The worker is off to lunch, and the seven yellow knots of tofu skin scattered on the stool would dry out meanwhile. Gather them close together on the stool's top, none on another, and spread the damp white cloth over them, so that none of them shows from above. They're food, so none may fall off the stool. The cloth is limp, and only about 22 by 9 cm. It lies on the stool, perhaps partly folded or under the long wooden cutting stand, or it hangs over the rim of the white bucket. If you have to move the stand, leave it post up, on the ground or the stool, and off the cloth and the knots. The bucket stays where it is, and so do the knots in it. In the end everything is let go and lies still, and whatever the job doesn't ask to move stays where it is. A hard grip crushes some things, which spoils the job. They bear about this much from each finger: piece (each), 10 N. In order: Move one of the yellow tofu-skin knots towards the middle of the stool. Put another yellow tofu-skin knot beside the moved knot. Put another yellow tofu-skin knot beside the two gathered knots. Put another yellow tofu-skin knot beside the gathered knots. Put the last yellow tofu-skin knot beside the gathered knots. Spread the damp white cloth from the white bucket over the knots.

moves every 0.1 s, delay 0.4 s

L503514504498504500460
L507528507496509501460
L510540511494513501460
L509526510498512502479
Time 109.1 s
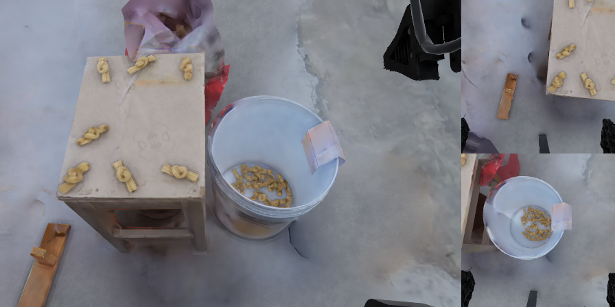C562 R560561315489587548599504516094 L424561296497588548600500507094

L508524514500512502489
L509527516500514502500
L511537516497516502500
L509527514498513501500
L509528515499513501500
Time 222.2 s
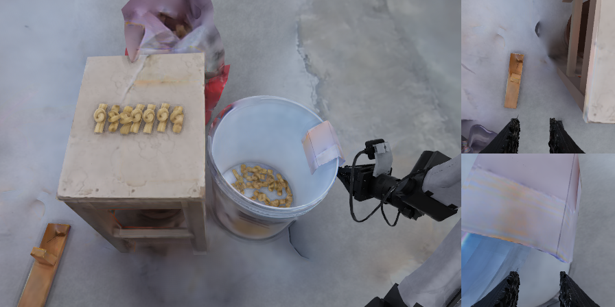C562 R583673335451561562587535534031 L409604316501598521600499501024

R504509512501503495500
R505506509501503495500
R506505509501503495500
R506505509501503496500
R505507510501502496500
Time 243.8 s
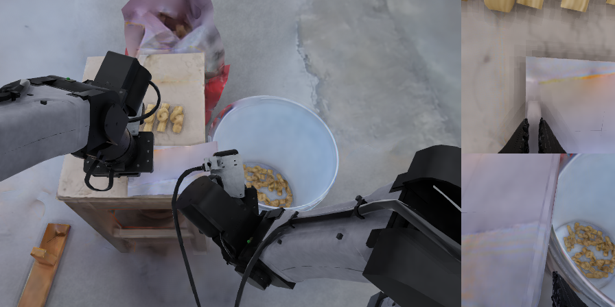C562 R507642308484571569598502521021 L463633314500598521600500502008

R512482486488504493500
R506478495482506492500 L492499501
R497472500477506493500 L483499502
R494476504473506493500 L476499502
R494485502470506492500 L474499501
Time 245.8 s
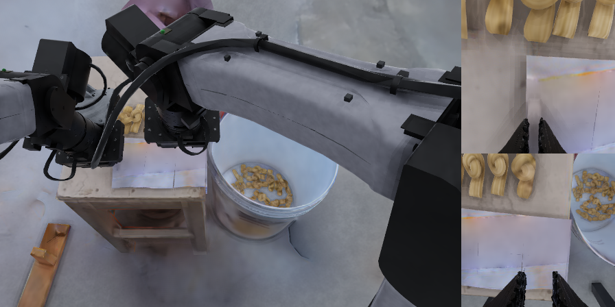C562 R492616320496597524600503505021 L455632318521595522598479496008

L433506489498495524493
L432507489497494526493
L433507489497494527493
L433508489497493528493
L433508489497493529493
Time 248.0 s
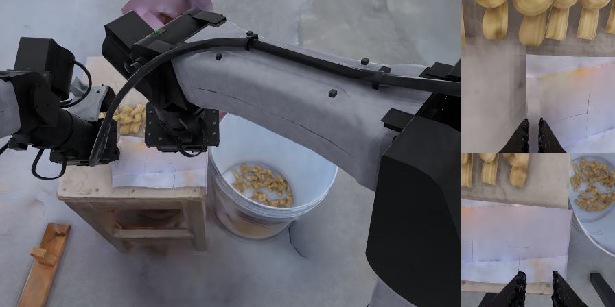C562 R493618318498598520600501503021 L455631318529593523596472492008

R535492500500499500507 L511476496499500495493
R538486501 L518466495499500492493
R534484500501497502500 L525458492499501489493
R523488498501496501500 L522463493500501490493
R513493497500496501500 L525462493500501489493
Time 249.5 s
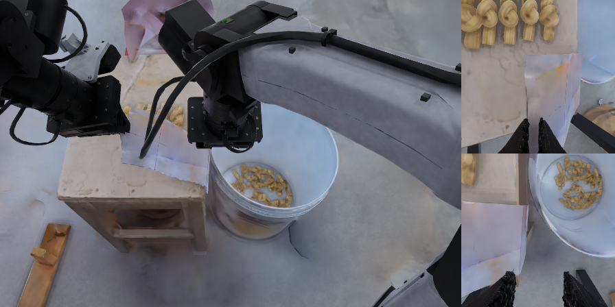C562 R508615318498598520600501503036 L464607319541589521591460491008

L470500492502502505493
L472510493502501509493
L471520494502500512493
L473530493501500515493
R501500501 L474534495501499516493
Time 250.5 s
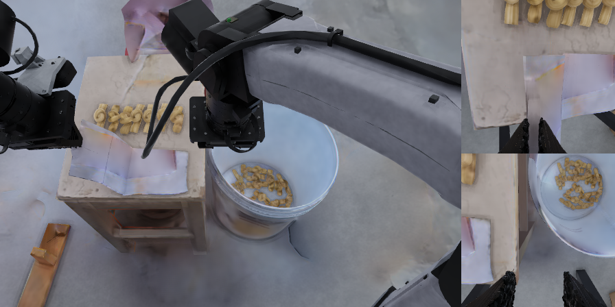C562 R508615318498598519600501503036 L444615314523596517597477498008

R474506501 L492524506503498509493
R474506504 L495521505503499507493
R473505505 L496521503502499506493
R480505504 L498517501501499504493
R483505503 L500514501
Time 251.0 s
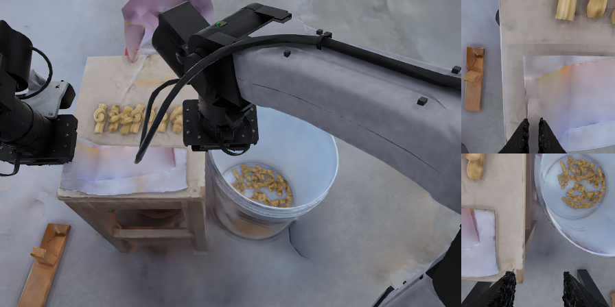C562 R505615317498598519600501505036 L438625313507598518600493500008

R485504504501503499500 L501513500
R483505504 L501514499
R484505504 L501515498500499502493
R485505503 L501515498
R485505504 L501514498
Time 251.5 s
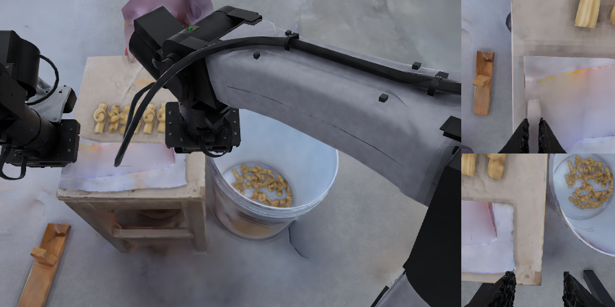C562 R499617317497598519600502505036 L436628315502598520600498500008

R487505504 L501513498
R490504503501502498500 L502512497
R493504503501502498500 L502510497
R494503504502502498500 L502509497
R494503504502501498500 L502509497
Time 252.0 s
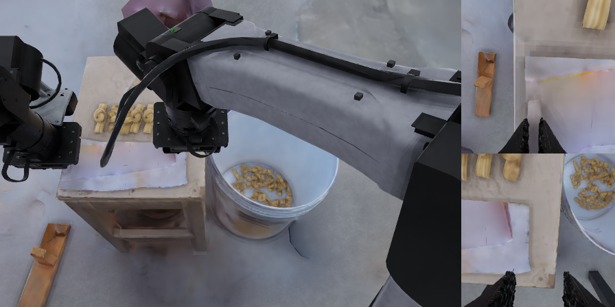C562 R495617317496598519600503505036 L435631315500598520600499501008

R494503504501501498500 L502509497
R496503503 L502508497
R498502502 L502504499
L502501500
hold
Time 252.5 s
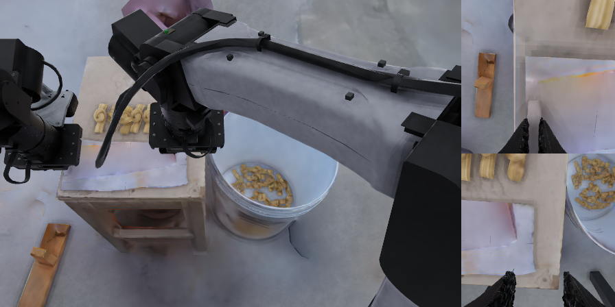C562 R493618317497598519600503504036 L435632315500598520600500501008

hold
hold
hold
hold
R498515497
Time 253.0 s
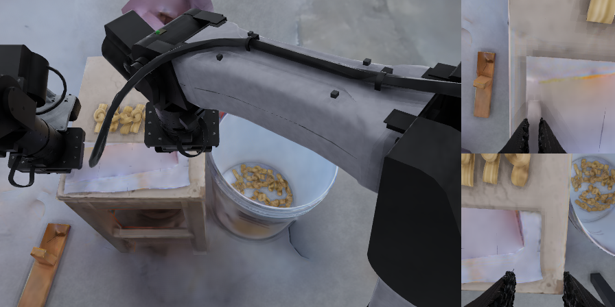C562 R492618318497598520600502503036 L436633314500598520600500501008

R496527496
R497532494
R499535495
R500531498
R500526500
R500523499
R500520499
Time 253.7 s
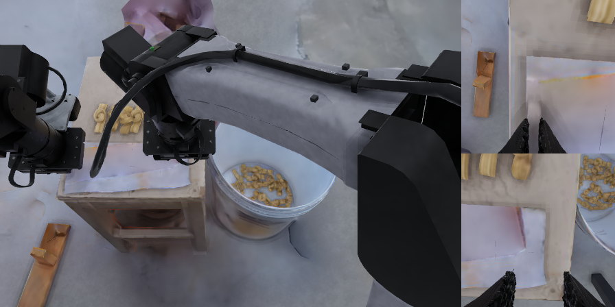C562 R491625316499598519600500504036 L436633314500598520600500501008

R501516499
R502515498
R503515497
R504517497
R504518496
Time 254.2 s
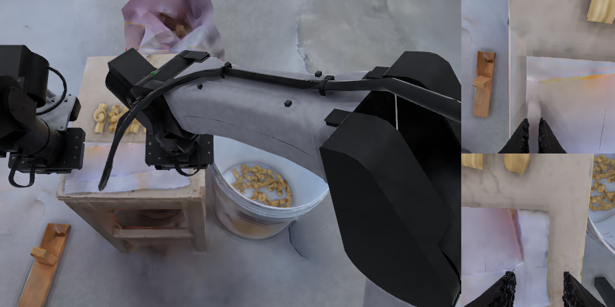C562 R491631317498598520600501504036 L436633314500598520600500501008

R504517496
R504514496
R503510497
R503509496
R504509496
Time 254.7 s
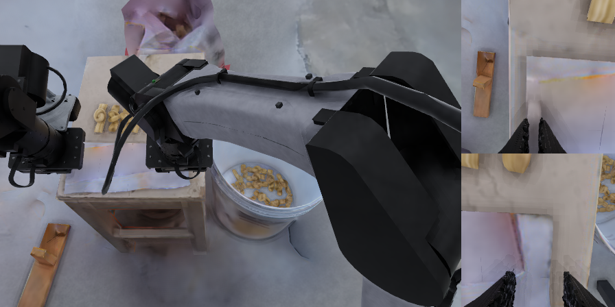C562 R491634317498598520600502504036 L436633314500598520600500501008

R504509496
R504509496
R504507496
R503505497
R503505497
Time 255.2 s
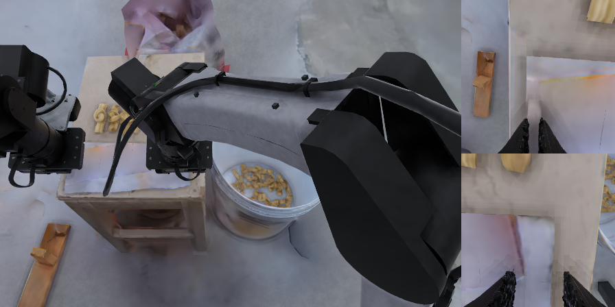C562 R490635317497598521600502504036 L436633314500598520600500501008

R503505497
R503505497
R503505497
R503505497
R503505497
R503505497
R503505497
R503505497
R503505497499500499464
R503505497499500499464
R504506497499501499485
R502505496498500500493
R502505496498500500493
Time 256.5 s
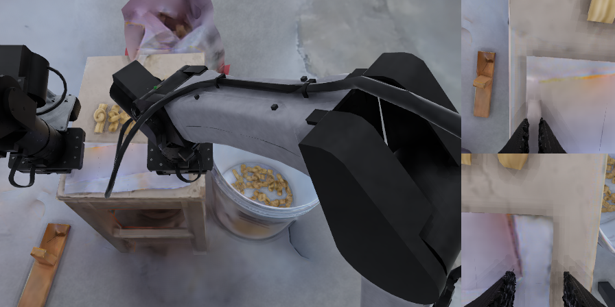C562 R491635317497598521600502504026 L435633314499598520600501501008

R502505496498500500493
R500498497 L501495500
R499490498 L501490500
R498480499 L501481500
R496471500 L502473501
R495459500 L502461501
R495450502 L502453503
R497457501 L502463502
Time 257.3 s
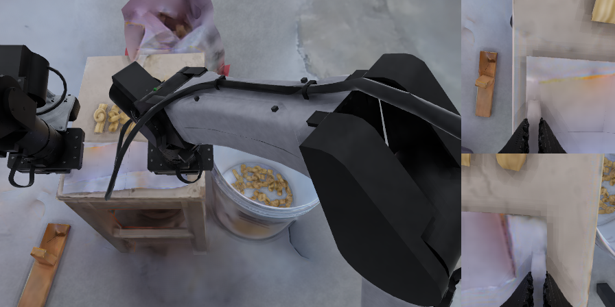C562 R491635317498598522600501504009 L435633314498598520600501502008

R499467499 L502476499
R501474498 L502488497
R500475499 L502491499
R497475501502501503493 L502490502
R496475502502501504493 L502490503
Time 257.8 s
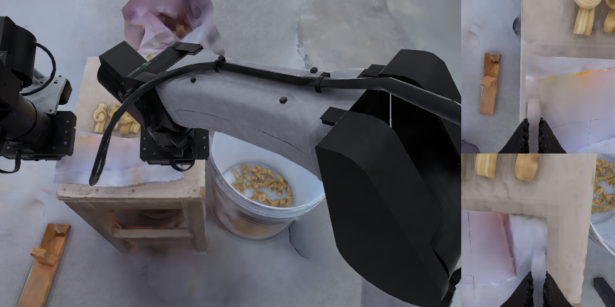C562 R490628318500598520600500504009 L435623315498598521600501501008

R496476503502501504493 L501490503
R497482502502501504493 L501492502
R498491501 L501495501
hold
R500503500
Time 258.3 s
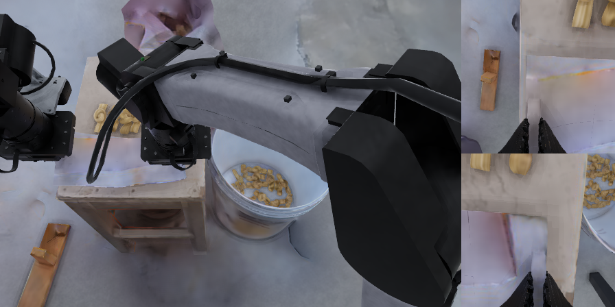C562 R490625317501598519600499504009 L435622314499598520600501501008

R500503501
R500503501
R499503501
R499503501
R499503500
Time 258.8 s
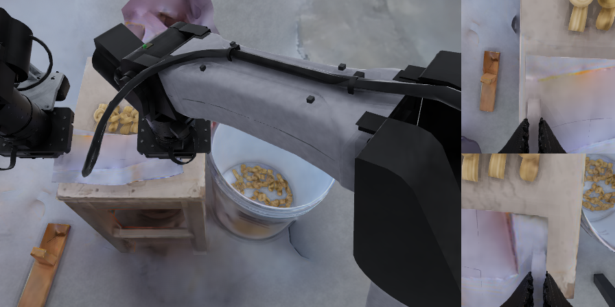C562 R490621317498598520600502503009 L436620314499598520600501501008

R500503501
R499503501
R500503501
R500497514 L500495515
R502492528 L500490529
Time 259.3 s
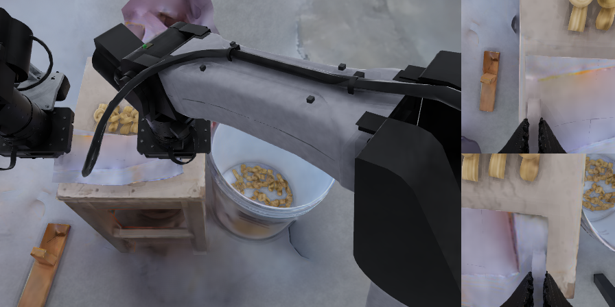C562 R490621317498598520600502503009 L436620314499598520600501501008

R501490533 L500490533
R508495536498498497493 L501501533
R511502533496497495493 L501508531495499500493
R509505528495496495493 L501511527494499500493
R510511530496496496493 L500517529494499500493
R509515529496496496493 L499521527494499500493
R508516525496496496493 L499523523495499500493
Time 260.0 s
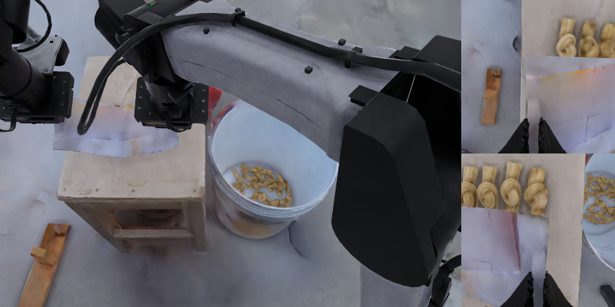C562 R488616329495597524600505500009 L436613327499597526600501501008

R507523514496496496493 L499531512495500500493
R506527504496496497493 L499534503495500500493
R505527501497497498493 L499536501496500501493
R505526501497498498493 L499533500496500501493
R505527501497498498493 L498534500497500501493
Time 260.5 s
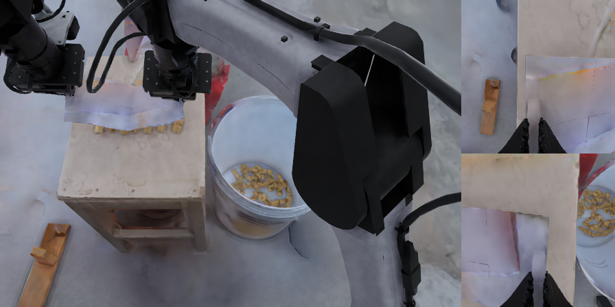C562 R489619343496597523600503501009 L436615340499597524600500501008

R505526501498498498493 L497533500
R505527501498498498493 L497534499
R505525501498498498493 L497532499497500501493
R505523501498498498493 L496531500
R505524501498498498493 L496531500
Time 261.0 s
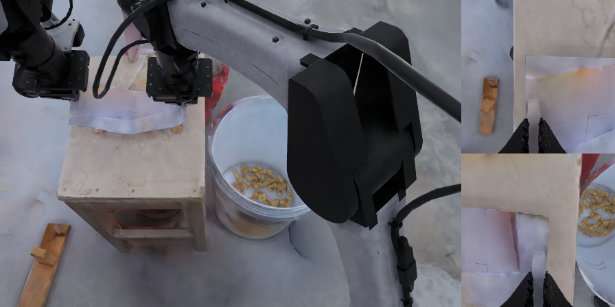C562 R490623343497598522600503502009 L437619341499597523600500501008

R506525500497498498493 L496533499
R506525500497498498493 L495532499
R506522500497498498493 L495530498
R505520500498498498493 L496526498
R505518500498498498493 L496524498
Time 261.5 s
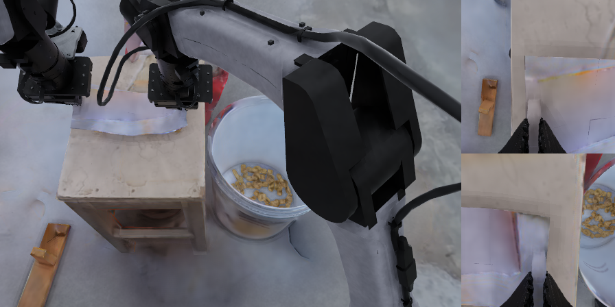C562 R490626343497598522600503502009 L437622341499597523600500501008

R505517499498498498493 L496524497497500501493
R505516499498498498493 L495524497497500501493
R505516499497498498493 L497521497
R504514500498499499493 L498512499
R503509500 L497503500
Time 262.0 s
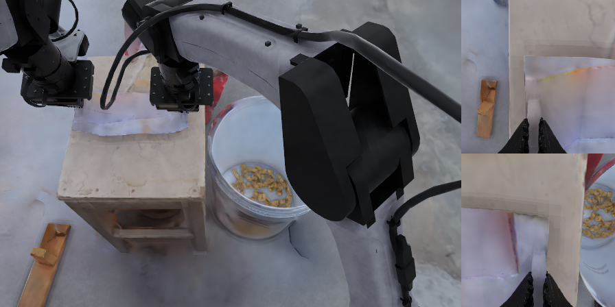C562 R490628343497598522600503502009 L437624341499597523600500501008

R501504500 L498500500
L498500499
R498498500
R499498500
hold
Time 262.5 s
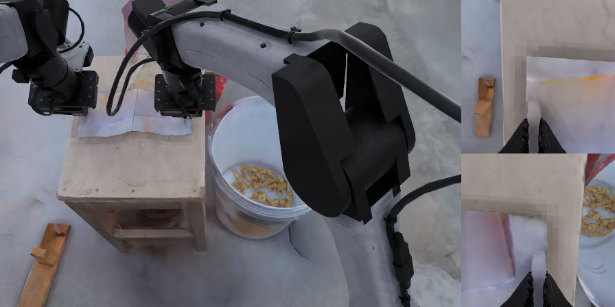C562 R492632343499598520600501503009 L437630341500598520600500501008

R499498500 L499499499
hold
hold
hold
hold
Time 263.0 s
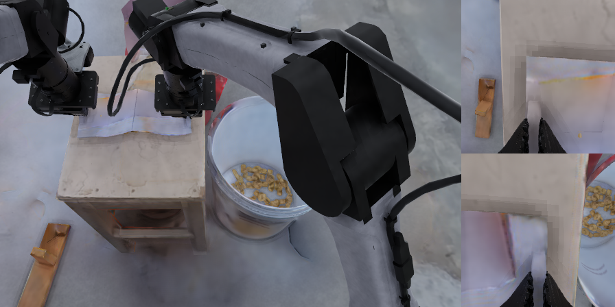C562 R491632343498598520600501503009 L437630341500598520600500501008

hold
R500498500500500500514 L499499499500499500514
R500498500500500500512 L499499499500499500512
R500498500500500500509 L499499499500500500509
hold
L499498500
hold
R500487500 L500486500
R500475500 L501474500
R500454500 L501453501
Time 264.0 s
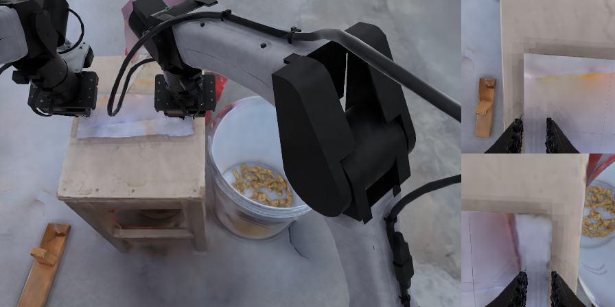C562 R491632343498598520600501503020 L437630340500598520600500501019

R502439498 L501431505
R521439487 L488425495504500500500
R540447476497500497500 L475429478503500500500
R550466469495500496500 L471449468
R544475473496499497500 L475466472
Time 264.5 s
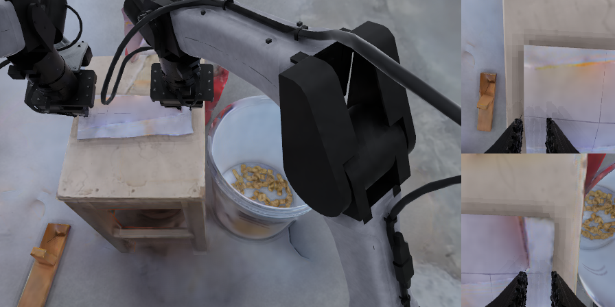C562 R490624345496597522600503504020 L436627340500598518600500501019

R531485479498498498500 L486481479
R521492482498498499500 L494489483499503498500
R517494484498498499500 L496490485500503498500
R515492488 L497488489502502498500
R514489490 L499486491503502498500
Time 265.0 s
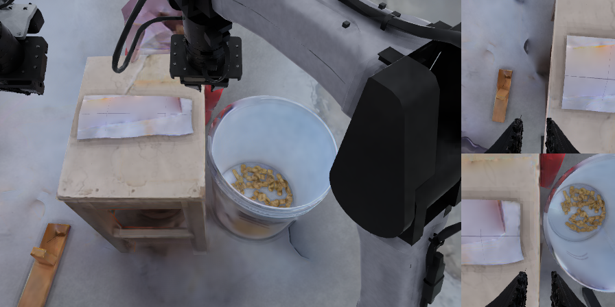C562 R502608340497598522600502502020 L425607334497598521600503503019

R513489491 L500486493503502498500
R512489491 L500487494503502497500
R511490491 L499488493502501497500
R509491492 L501489494502501497500
R507492493 L504489496502501497500
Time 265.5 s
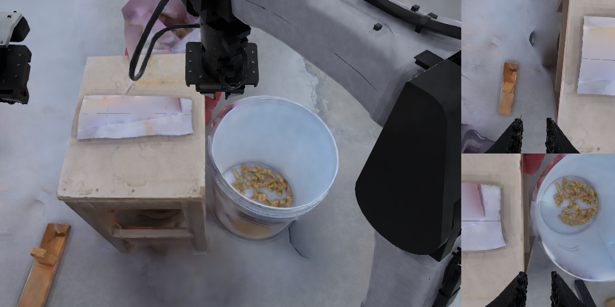C562 R506608337499598519600501502020 L421607330496598519600503502019

R505493494 L507489497503502497500
R505494494 L507489498503502497500
R504493494 L507489498503501497500
R504493494 L507489500503501497500
R503494496 L506491500502501497500
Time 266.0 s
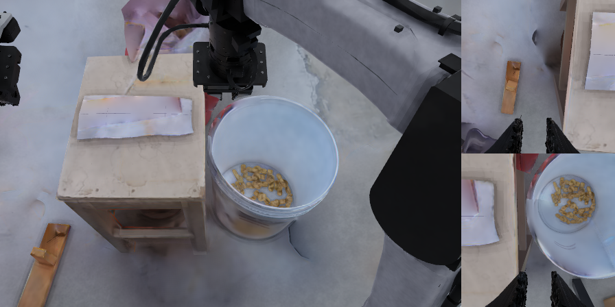C562 R509607336499598519600501503020 L419606328496598518600504502019

R502496498 L504494500
L502497500
R501502499 L501497502
R500502499 L500497502
L499497503
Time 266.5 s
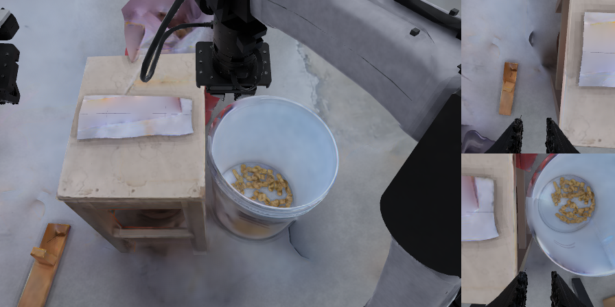C562 R509605335498598520600501503020 L420604327498598520600501501019

L499497503
L499497503
L499497503
L499498502
hold
hold
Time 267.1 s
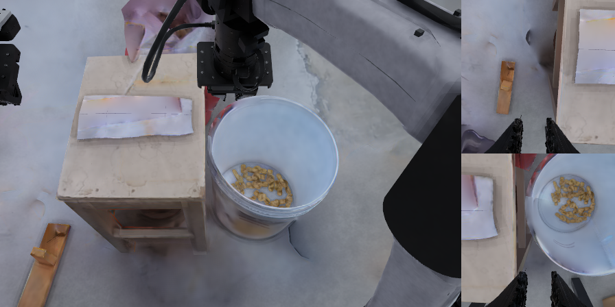C562 R510605335498598520600501503020 L421604327500598520600500501019

hold
hold
hold
hold
hold
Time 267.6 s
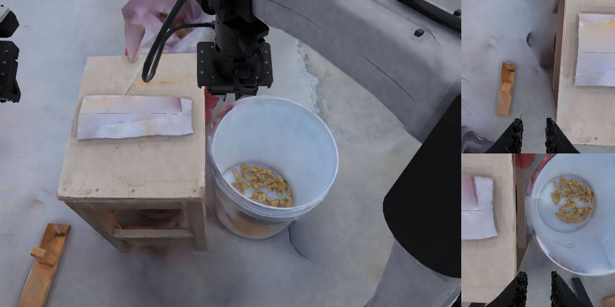C562 R510605335498598520600501503020 L421603328500598521600500501019

hold
hold
hold
hold
hold
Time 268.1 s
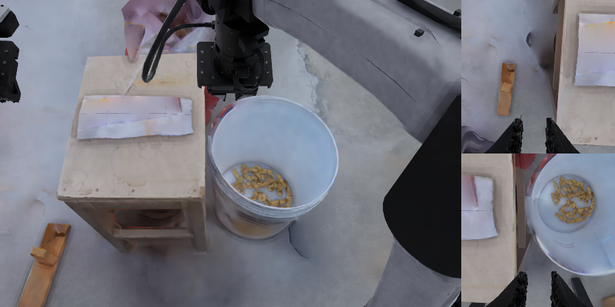C562 R510605335498598520600501503020 L421603328500598521600500501019

hold
hold
hold
hold
hold
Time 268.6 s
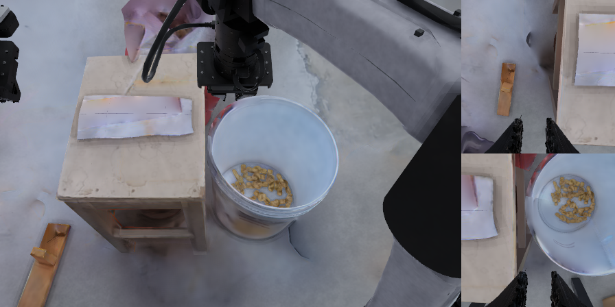C562 R510605335498598520600501503020 L421603328500598521600500501019

done
